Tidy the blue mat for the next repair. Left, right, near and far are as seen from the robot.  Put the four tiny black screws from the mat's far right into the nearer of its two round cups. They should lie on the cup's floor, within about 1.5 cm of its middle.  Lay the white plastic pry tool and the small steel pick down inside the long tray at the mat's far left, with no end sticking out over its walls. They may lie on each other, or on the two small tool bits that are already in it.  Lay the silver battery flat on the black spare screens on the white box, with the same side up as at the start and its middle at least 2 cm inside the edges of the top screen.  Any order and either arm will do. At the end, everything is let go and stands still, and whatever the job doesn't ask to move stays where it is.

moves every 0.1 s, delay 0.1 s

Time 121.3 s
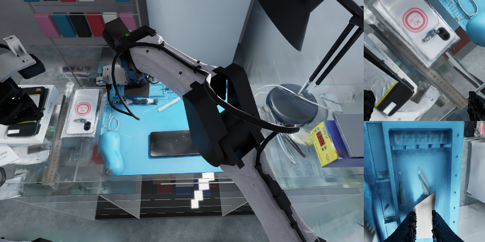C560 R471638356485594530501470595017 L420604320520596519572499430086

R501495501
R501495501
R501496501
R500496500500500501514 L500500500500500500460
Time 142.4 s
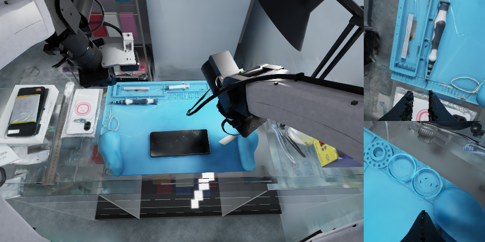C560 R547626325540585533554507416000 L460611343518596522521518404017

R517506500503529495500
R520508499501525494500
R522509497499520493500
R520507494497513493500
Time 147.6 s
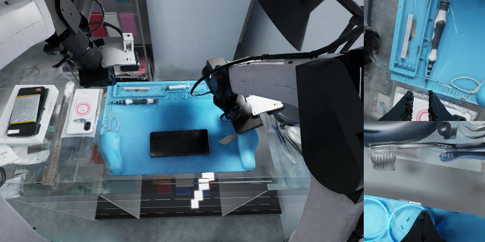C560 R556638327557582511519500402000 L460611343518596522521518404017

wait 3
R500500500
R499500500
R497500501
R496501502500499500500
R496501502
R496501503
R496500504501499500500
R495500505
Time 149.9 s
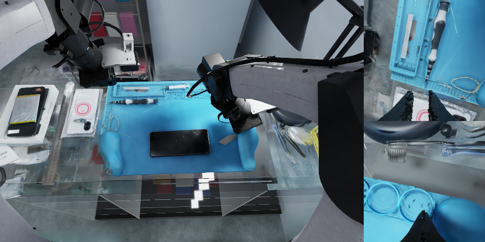C560 R551630326554582521526508404000 L460611343518596522521518404017

R481476490499486499500
R485479487495484497500
R487479485493483496500
R486478485492482495500
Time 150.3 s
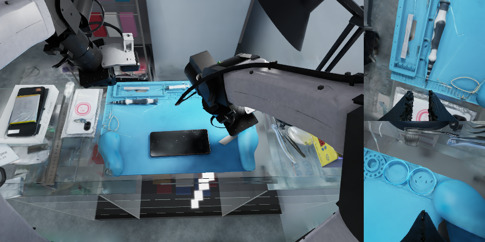C560 R544624323551582527539506408000 L460611343518596522521518404017

R491483490495487497500
R495487495497493498500
R499490500
R499491502
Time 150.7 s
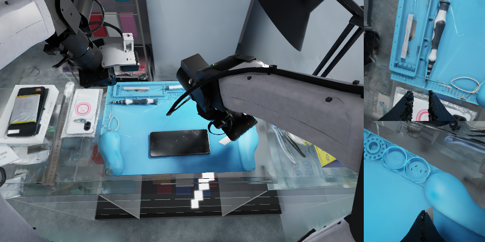C560 R542621319550582528550498414000 L460611343518596522521518404017

R498491504502499501500
R497491505503499502500
R497491505503499502500
R497492505503500502500
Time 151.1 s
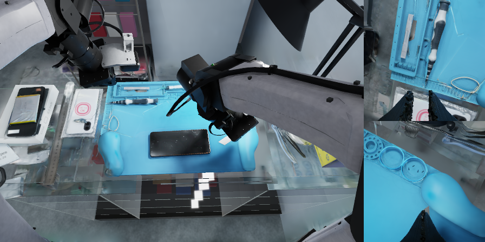C560 R542620318551582527551497414000 L460611343518596522521518404017

R497494505503500501500
R498496505
R498497504
R499498503
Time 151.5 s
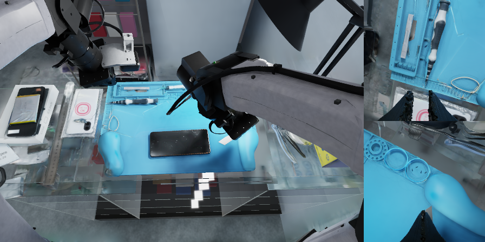C560 R541619319550582529551499414000 L460611343518596522521518404017

R499499502
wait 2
R505505504502504501500
R510510508503508501500
R517518513505515502500
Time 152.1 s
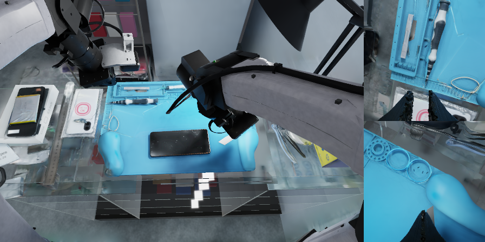C560 R541619319550582529551499414000 L460611343518596522521518404017

R523527518506520503500
R526533519506523503500
R523534518505521503500
R515526514505516503500
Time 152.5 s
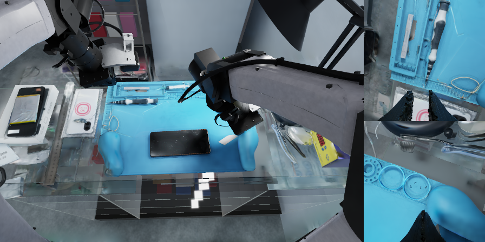C560 R548624323552582524536504407000 L460611343518596522521518404017

R511522512503511502500
R510520509501508501500
R509520507500507500500
R510521505498506500500
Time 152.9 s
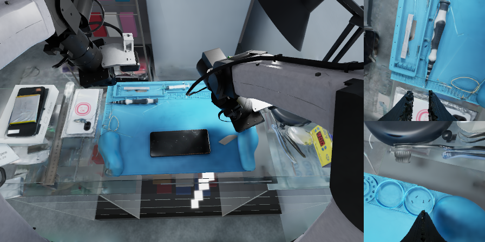C560 R552627326554582521527507404000 L460611343518596522521518404017

R509520504498505500500
R510519504498505500500
R510519502497505499500
R508518502497504500500
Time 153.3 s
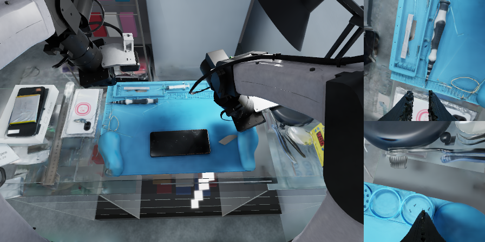C560 R554630326555582518524506403000 L460611343518596522521518404017

R506518501497504499500
R506519501497503499500
R505518501497503499500
R505516500498503500500
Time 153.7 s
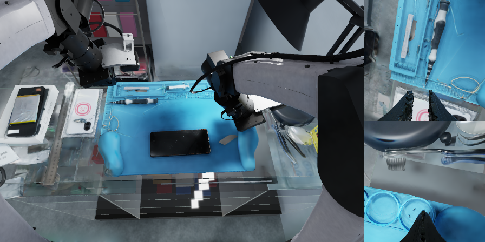C560 R555631327555582516523504403000 L460611343518596522521518404017

R505514500498503500500
R505513500499503500500
R504513500499503500500
R504513500499503500500
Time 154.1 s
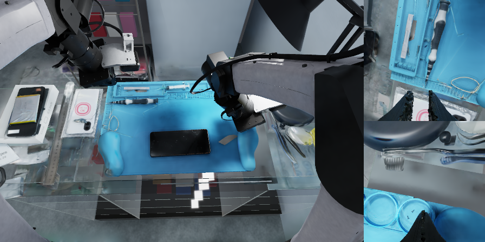C560 R555632327556582515522503403000 L460611343518596522521518404017

R503511500
R502507499
R501503500
R500501500
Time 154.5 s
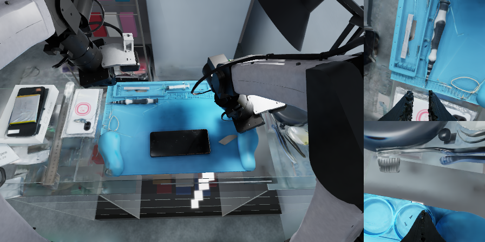C560 R556635327556582514520503402000 L460611343518596522521518404017

hold
R500501498
R500501498
R500501498
R500501498
R500501498
R500501498
R500501498
R500501498
R500501498
R500501498
hold
R500501498
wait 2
R499503498498499500500
R499504497
R499506497497499500500
R499507497497499499500
R498507498
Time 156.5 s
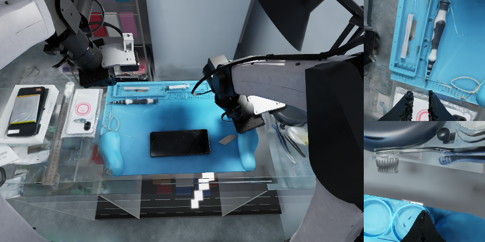C560 R556636327556582513520502402000 L460611343518596522521518404017

R498506499
R499505500498500500500
R499505500
R499505500
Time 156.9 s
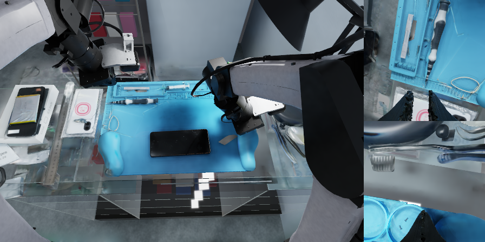C560 R556637326557581512520501402000 L460611343518596522521518404017

R498504499
R498504499
R498504499
R499503498
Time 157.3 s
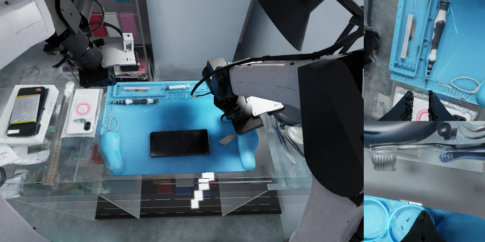C560 R556637327557582512520501402000 L460611343518596522521518404017

R499503498497499499500
R499503498497499499500
R499502498
R500502497
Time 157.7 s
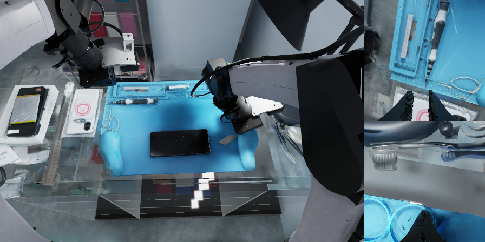C560 R556638327557582512520501402000 L460611343518596522521518404017

R501502497
R501502497
R501502497
R499501498
R498501499
R497501500498499500500
R496501501
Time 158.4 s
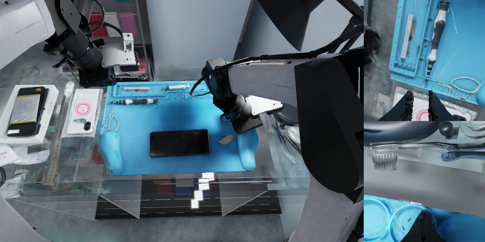C560 R556638327557581511520500402000 L460611343518596522521518404017

R495501501
R494501502500498501500
R493501502
R491501502
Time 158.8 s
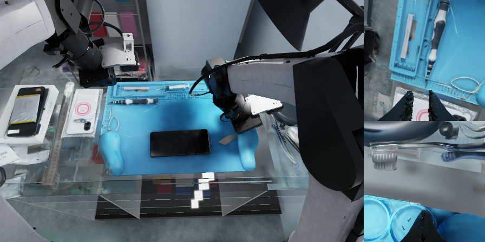C560 R556638327557581510520499402000 L460611343518596522521518404017

R491501503
R490501503
R491501503501498501500
R491501503501498502500
R491499504502498502500
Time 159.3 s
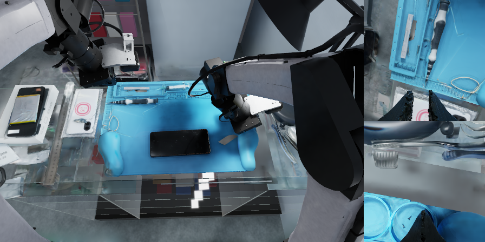C560 R555638327558581511521498402000 L460611343518596522521518404017

R491498504502498502500
R491494504503498503500
R491490504505498503500
R490485504506498504500
R488479504508497505500
R484476503509496505500
R482473503509495505500
R486476504509496504500
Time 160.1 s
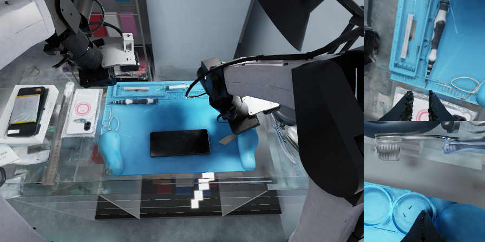C560 R553636327556581513523500403000 L460611343518596522521518404017

R491481504507498503500
R495484503506499503500
R496485503506499503500
R496485503506499503500
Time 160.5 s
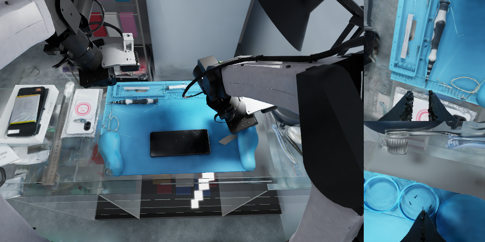C560 R551635327555582516525502403000 L460611343518596522521518404017

R496485504506499503500
R496486505506499502500
R496491505505499502500
R498497503
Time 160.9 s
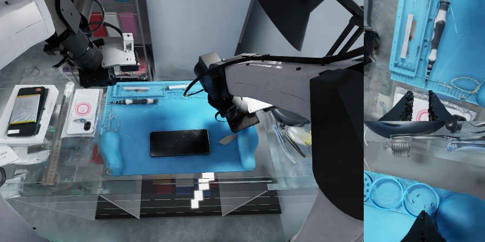C560 R550631327554582519525506403000 L460611343518596522521518404017

R499500502
hold
hold
hold
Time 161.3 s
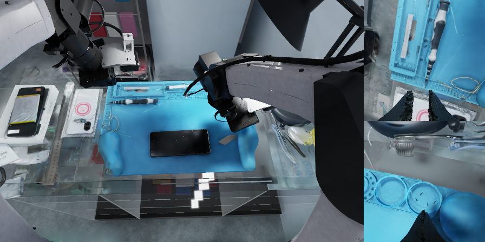C560 R550631327553582521526508404000 L460611343518596522521518404017

hold
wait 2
R497493499501499500540
R494486498504498501540
R489477494504495501526
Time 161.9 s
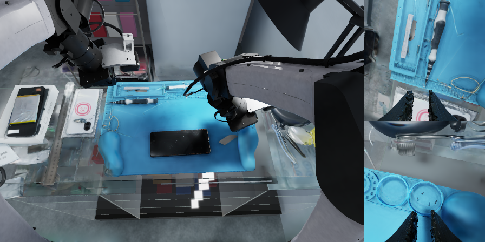C560 R549630328553582522526509404027 L460611343518596522521518404017

R486472490504493501500
R486473485499490498500
R488478478492487493500
R491482472487485490500
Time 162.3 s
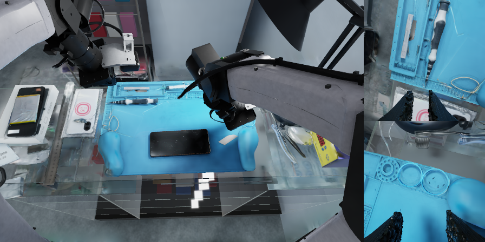C560 R543621326548582532534516407041 L460611343518596522521518404017

R492481471485485488500
R497483480490490490500
R502485490494494493500
R506488497497498495500
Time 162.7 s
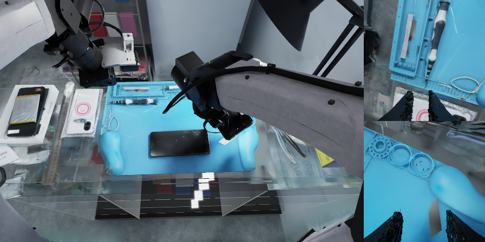C560 R539619319549582529547503412041 L460611343518596522521518404017

R506490500499499496500
R505490501500500496500
R504490502500500497500
R504491502501500497500
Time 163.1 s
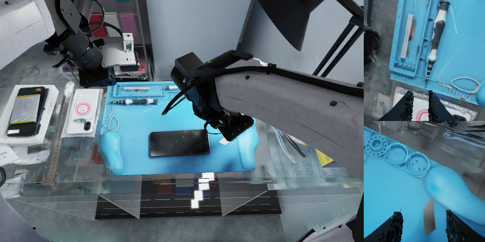C560 R539618318549582528549501413041 L460611343518596522521518404017

R504494502
R504497500
R502499501
hold
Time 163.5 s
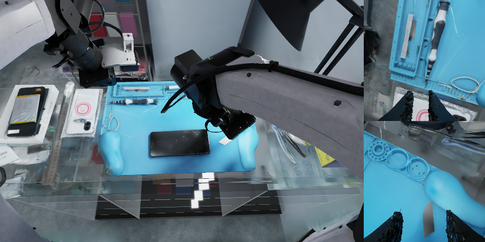C560 R540616318551581529549500413041 L460611343518596522521518404017

hold
hold
hold
hold
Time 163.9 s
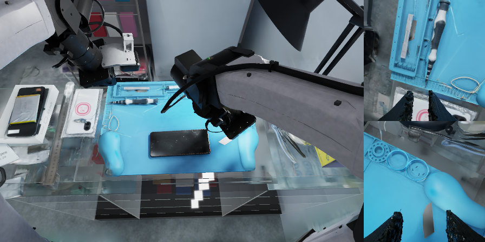C560 R540616318552581529549500413041 L460611343518596522521518404017

hold
hold
hold
hold
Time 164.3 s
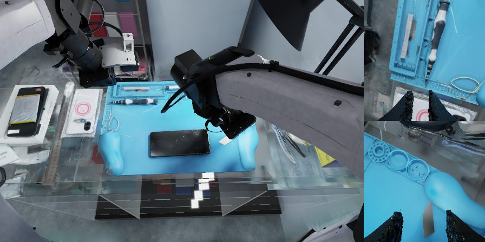C560 R540616318552581529549500413041 L460611343518596522521518404017

hold
hold
hold
hold
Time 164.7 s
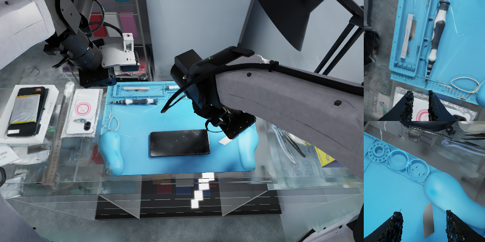C560 R540616318552581529549500413041 L460611343518596522521518404017

done
